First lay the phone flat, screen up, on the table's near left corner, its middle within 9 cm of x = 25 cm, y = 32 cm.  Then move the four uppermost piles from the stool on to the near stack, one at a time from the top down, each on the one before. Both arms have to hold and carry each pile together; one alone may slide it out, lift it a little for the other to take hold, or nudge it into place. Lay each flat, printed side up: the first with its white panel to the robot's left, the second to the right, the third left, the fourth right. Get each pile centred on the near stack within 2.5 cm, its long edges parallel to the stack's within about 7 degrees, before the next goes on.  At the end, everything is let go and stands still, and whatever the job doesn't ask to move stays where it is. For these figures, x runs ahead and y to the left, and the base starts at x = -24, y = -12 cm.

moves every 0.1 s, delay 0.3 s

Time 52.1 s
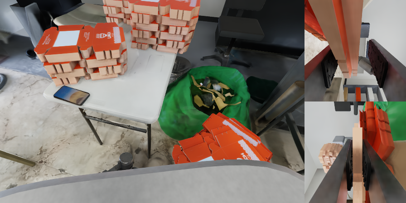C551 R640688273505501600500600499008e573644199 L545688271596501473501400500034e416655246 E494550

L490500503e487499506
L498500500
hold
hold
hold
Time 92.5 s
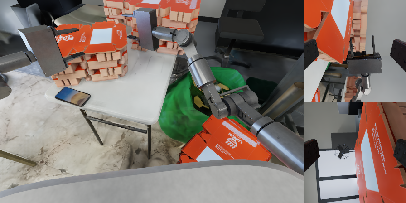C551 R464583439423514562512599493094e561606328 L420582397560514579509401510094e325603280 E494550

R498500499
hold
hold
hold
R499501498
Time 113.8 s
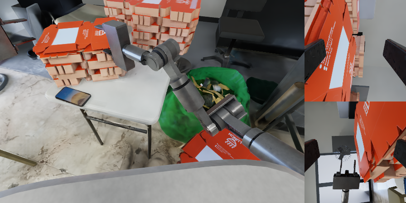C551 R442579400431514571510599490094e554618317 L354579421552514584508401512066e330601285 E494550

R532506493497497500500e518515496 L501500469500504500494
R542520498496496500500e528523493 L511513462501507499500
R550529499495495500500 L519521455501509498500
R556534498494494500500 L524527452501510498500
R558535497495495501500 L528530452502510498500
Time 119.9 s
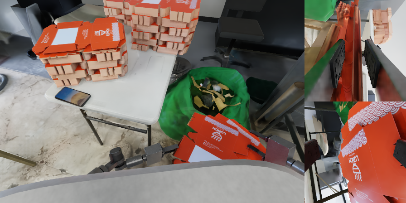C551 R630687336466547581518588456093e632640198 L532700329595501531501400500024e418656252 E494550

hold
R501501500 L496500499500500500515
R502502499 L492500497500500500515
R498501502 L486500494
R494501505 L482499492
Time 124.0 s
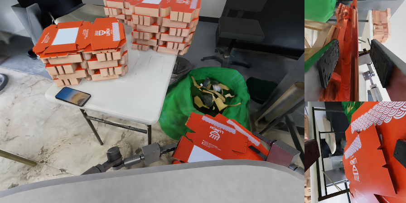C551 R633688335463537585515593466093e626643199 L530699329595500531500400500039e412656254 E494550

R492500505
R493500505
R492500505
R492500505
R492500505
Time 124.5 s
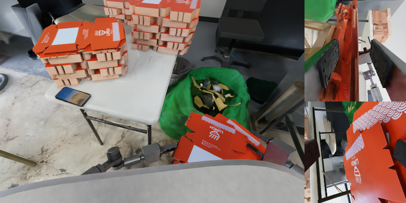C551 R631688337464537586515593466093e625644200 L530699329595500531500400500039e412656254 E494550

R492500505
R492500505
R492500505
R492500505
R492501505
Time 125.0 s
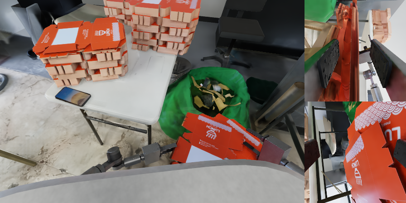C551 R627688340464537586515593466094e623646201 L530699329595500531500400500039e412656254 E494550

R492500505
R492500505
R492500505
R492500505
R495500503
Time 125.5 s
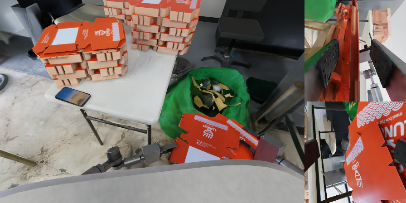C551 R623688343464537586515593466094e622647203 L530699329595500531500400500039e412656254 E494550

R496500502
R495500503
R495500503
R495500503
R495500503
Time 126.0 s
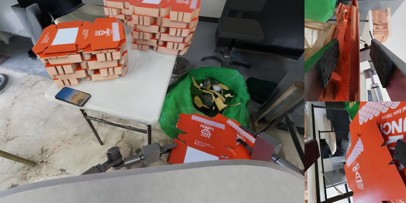C551 R620688345464537586515593466094e621648204 L530699329595500531500400500039e412656254 E494550

R496500502
R497500502
R497500502
R496500502e494503502
R497500502e494503502
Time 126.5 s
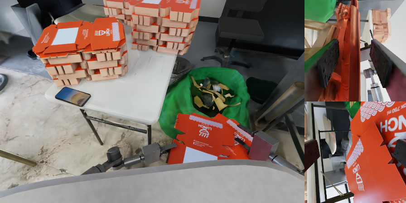C551 R618688346464537586515593466094e620648204 L530699329595500531500400500039e412656254 E494550

R497500502
R497500501
R497500501
R498500501
R499500501
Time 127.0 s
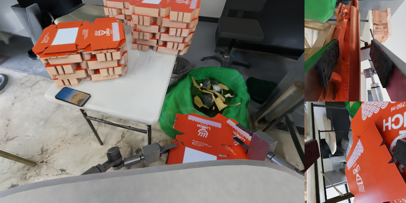C551 R616688347464537586515593466094e618649205 L530699329595500531500400500039e412656254 E494550

R498501501
R497500501
R498500501
R498500501
R497500502
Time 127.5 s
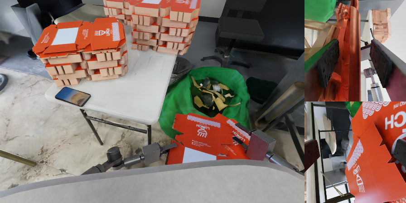C551 R615688348464537586515593466094e618649206 L530699329595500531500400500039e412656254 E494550

R497501502
R498500501
hold
hold
hold
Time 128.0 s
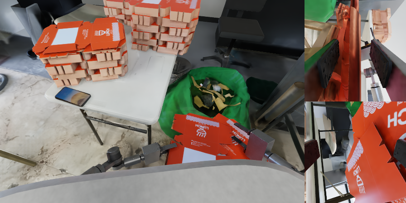C551 R614688349464537586515593466094e617650206 L530699329595500531500400500039e412656254 E494550

hold
R502496494500500501460 L499500500500500500462
R504492489500500500460 L500500500500500500462
R503487476501500500468 L500500501500500500482
R501484465502499501484 L500500500500500500492
R490486455502498502494 L500498493500501500492
R480487449503498503500 L500497486500503500492
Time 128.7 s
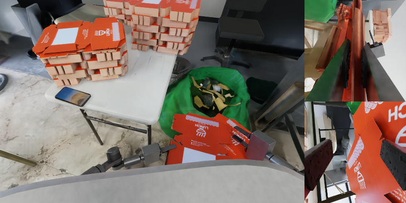C551 R613685345463536586515593467054e616648202 L529700329595501531501400500009e412656254 E494550

R474489445503499504500e458477458 L501499474500505500492e483504497
R472491442503499504500e452474460 L502500464500507500492e481504495
R471493442503500504500 L501500461500508500492
R470494443503500505500 L501501461500509500492
R468496443502500505500 L501501469500507500492
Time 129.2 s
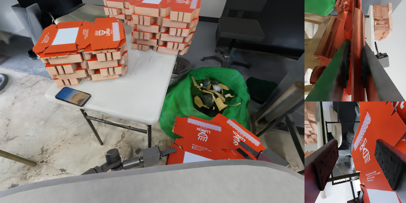C551 R604678319459530586511596473045e604637182 L529699322596501526501400500010e407658252 E494550

R467497444502501504500 L501500479500504500492
R465499445502502504500 L501500489
R464500446502502504500 L500500497
R463502447502502504500
R462504447502503504500e478466487
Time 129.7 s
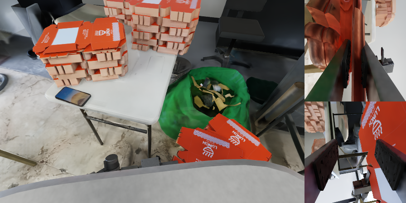C551 R587675288456521587505598479045e580619166 L530699306599501515501400499010e401659249 E494550

R461506449502503503500e484470488
R460509450502503503500
R458512454503505503500
R456515457504506503500e488496502
R457522467504508501500e494510507
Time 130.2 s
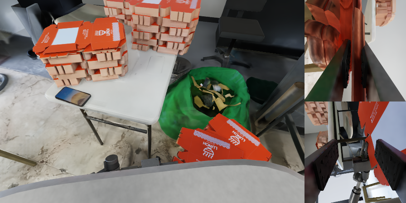C551 R567677259459514590498599483045e565603160 L530699306599501515501400500010e401659248 E494550

R458528476505509500500
R466531497506509498500 Le498499505
R475533516506509497500 Le497499506
R486528528505508497500e500540529
R493521535505506497500e502532525
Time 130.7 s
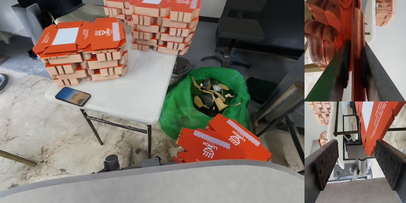C551 R544689241471506596496600492044e557607165 L530699305599501515501400500010e401659248 E494550

R494510533503503498500
R495503532
R496501524
R497500518
R498500509e503501498
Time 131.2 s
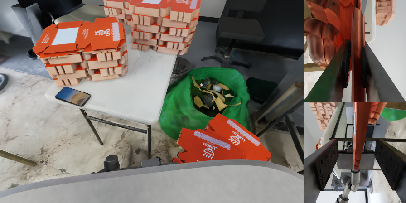C551 R537700256482500598500600500044e555623178 L530699305599501515501400500010e400659249 E494550

Re505501497
hold
hold
hold
R501500500500500500460
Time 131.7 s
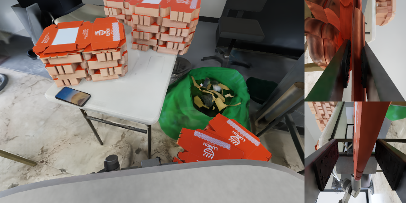C551 R535699263482499598499600501044e553623178 L530699305599501515501400500010e400659249 E494550

R501500500500500500460
R500500500500500500477
R500500500500500500492
R500500500500500500492
R500500500500500500492
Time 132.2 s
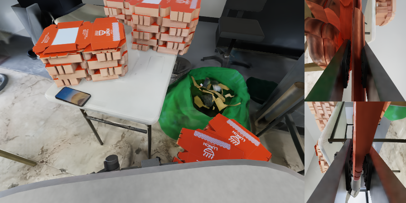C551 R535699262482500598499600500009e554623178 L530699305599501515501400500010e400659250 E494550

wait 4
R504494498500498500492 L502494497500502500492
R508488497500497500492 L504488495500504500492
R521479493500492499492 L508478488500509500492
R532472490500487499492 L512471482500513500492
R542468491500483499492e556479462 L516467480501515500492
R548466494500481499492e571483465 L519465481501515500492e508491524
R548464501501480498492 L520463486501513500492e514492518
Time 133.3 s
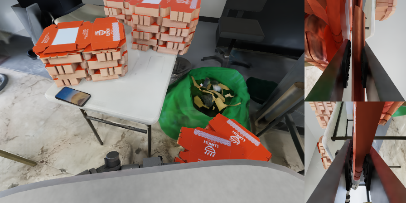C551 R541693261473500596498600500009e560617171 L533693302600502506502400501010e398657255 E494550

R547464507501480498492 L520462490501511499492
R544462515501480498492 L519460496501508499492
R540460521501480498492 L517458501501506500492
R535458526501481499492 L514457507501504500492e512494510
R531458531501482498492 L513456510e514497504
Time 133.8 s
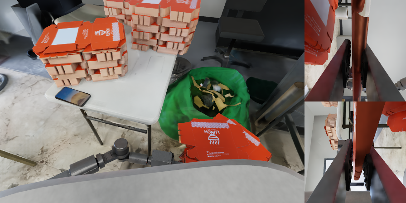C551 R566674262441500581498600499009e596610158 L543674295598501482502400501010e401652268 E494550

R525457536501483498492 L511456514502499499492
R521456539502483498492e563510538 L507455519502498499492
R516456542502485499492e557513545 L503456522502498500492
R511456546502487499492 L501456525502497500492e505494509
R505456548502488499492 L497456527502495500492e505498502
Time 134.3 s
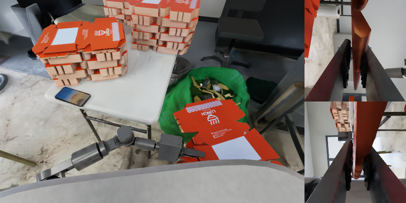C551 R582650278417500556499600498009e636610169 L550650301598501480502400502010e404647277 E494550

R501456549502488499492 L494456527502494500492
R496457551502490498492 L490457529502494500492
R492457552502492499492e526518571 L487458531502494500492e497491511
R488458553503493499492e516522574 L483460532502494500492e499495506
R484460554503494499492 L481461533502493500492
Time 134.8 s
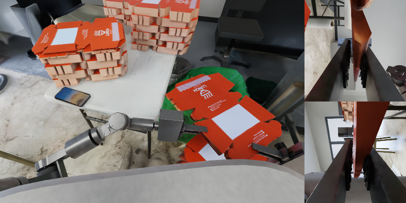C551 R585626303406499534499600498009e663616199 L548626317600501490502400503010e403641286 E494550

R479460554503496499492 L477462533502493500492
R476461555502498499492 L474463534502492500492
R472464555 L471465534502492500492e491494506
R469465554503500500492 L468468533503492500492e492495505
R465467552503501500492e474512573 L465470533502492500492
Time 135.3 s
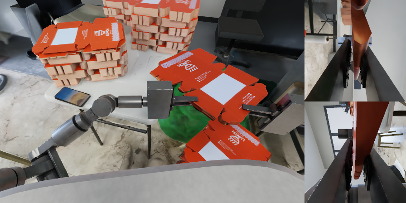C551 R576604330402500522499600497009e671624239 L537604337600501505501400503009e397635293 E494550

R462469551502502499492 L463471533502492500492
R459473551503504499492 L460474532502492500492
R456474549503505500492 L458477531502492500492
R454478548502505500492 L456480530502492501492
R452480546502505500492 L455482530501491501492
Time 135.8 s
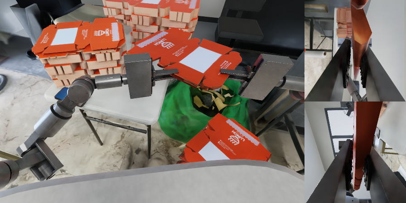C551 R557588357403500523500600498009e660629278 L518588356598501521500400502009e389630297 E494550

R450484545502507500492 L453485529501491500492
R448486543502508500492e454498540 L452488527502491500492
R447490541502508500492e450499536 L451492525501491500492
R445493540502508499492 L450493524501491500492
R444496538501508500492 L450497523501491500492
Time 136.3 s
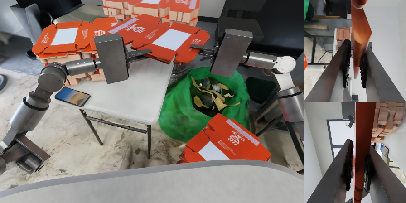C551 R532578383406500534500600498009e641627304 L493578372593501536501400502009e376626298 E494550

R444498537502509500492 L450500522501490501492e482505488
R443502536501510500492e435502516 L450503519501490500492e485508485
R442504535501509499492e429504511 L451505518501490500492
R441508533501509499492 L452509517500489500492
R441510531501509500492 L453511516501489500492
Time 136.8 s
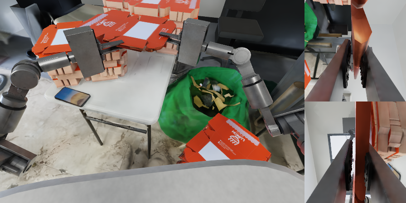C551 R502577404413500550499600499010e615625320 L466577384585501552501400502009e363626293 E494550

R447511528501508500492 L458512513501490501492
R452512524501507500492e440495494 L464513511500491500492
R467508516501505499492e453498492 L476509507501494500492
R479505508 L486505504501497500492
R490500504 L495502501
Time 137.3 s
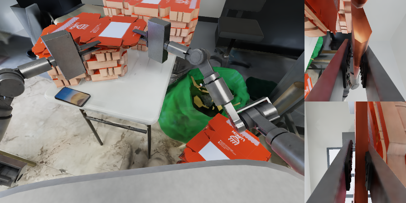C551 R473583423423500564499600499009e583624323 L440582393573502568501400501010e356630283 E494550

R498500501
Re496502497
Re496502497 L501498499
hold
hold
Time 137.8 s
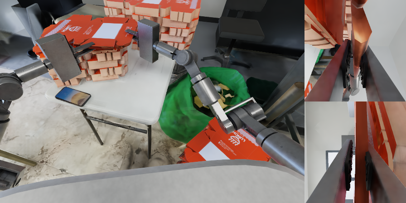C551 R466585427425501567500600499010e572622321 L434585395570501572500400501010e355632280 E494550

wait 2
R501503503501498500492 L506502500500498500492
R503506507501496500492 L510505501500495500492
R505511511500493500492 L515511503500493500492
R506514514500491499492 L518514503501491500492
R505514509500495499492e494497500 L513513501501494500492
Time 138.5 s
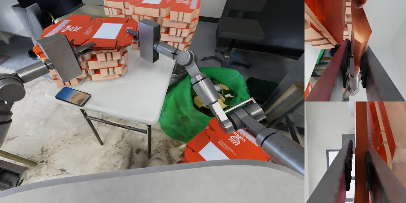C551 R467586428424500565499600499009e572622322 L436585395568501574501400501010e358634280 E494550

R502510503501498500492e488505493 L506511500
R500507501 L503506500
L502501499
hold
hold
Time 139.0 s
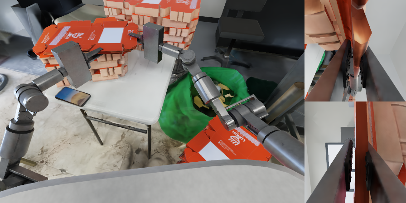C551 R469591432418500557500600500010e573620323 L441591396560501580501400500009e374643277 E494550

hold
R500501500500500500540 L501500500500500500540
R500501500500500500540 L501500500500500500540
R499500500500500500540 L500500500500500500540
R500500500500500500540 L499500500500500500540
R500500500500500500534 L500501500500500500533
R500500500500500500513 L500500500500500500512
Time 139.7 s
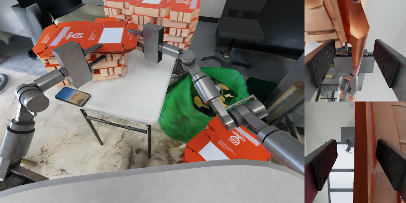C551 R469592432418500557500600500054e573620323 L442591396561500580501400500055e375643276 E494550

hold
hold
hold
hold
R506499496 L497499497
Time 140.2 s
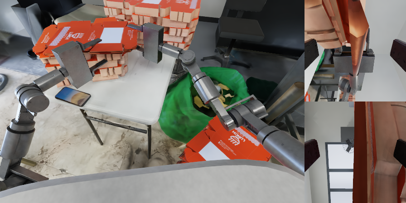C551 R469592432418500557500600500094e574621323 L442591395561500579500400500094e374643276 E494550

R511499492 L495499493
R522498485 L490498486
R532497479 L485497481
R531497480500502499500e519520486 L484495482499501501500
R526495482499503499500e511517486 L485494485e374428501
R514485488497509496500 L483487491498505507500e400416510
R503476494495516494500 L484480499496508509500e432414517
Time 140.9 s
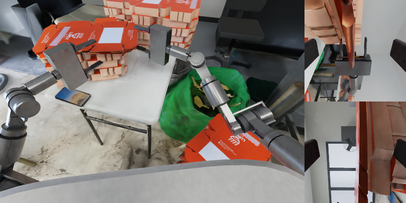C551 R479590424418500558500600500094e581626321 L438589389561500579499400501094e366640274 E494550

R500474496496516493500 L485476504495507506500
R498476496496514494500 L487477504495507505500
R491484503498507497500e466488500 L489485506497503503500
R485493510e477489501 L489492508499498501500
R483499513500498500500 L492499508500497500500
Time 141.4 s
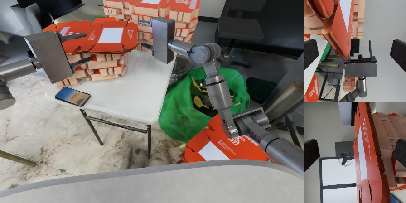C551 R484581419433512574508599490094e576627319 L431581386569511571508401508094e324602278 E494550

R482499514500496499500 L492500508500497500500
R482499515500496500500 L492500509500497500500
R483498515500497501500e488486506 L493500509500496500500
R483499514500497500500e487486505 L493501508500496500500
R481499514500496500500 L492500508500497500500
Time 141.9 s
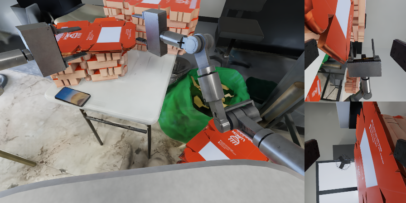C551 R477578426434514574510599490094e567619321 L426578391567514573510401510094e319592279 E494550

R482499515499496500500 L492500509500497500500
R482499515499497501500 L492500509500496500500
R482498514500497501500 L492500509500496500500
R482498514500496500500 L493501509500497500500e501500502
R485498512500497500500 L494500507500497500500e500498502
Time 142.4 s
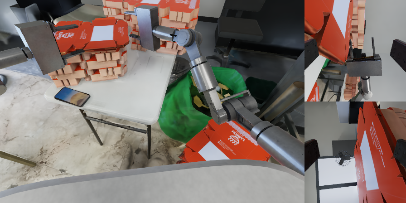C551 R467578434429514569511599490094e562611325 L422577395562514577509401510094e321595280 E494550

R488498509499498501500e474485494 L494500505
R492500504 L497500503
R496500499
hold
hold
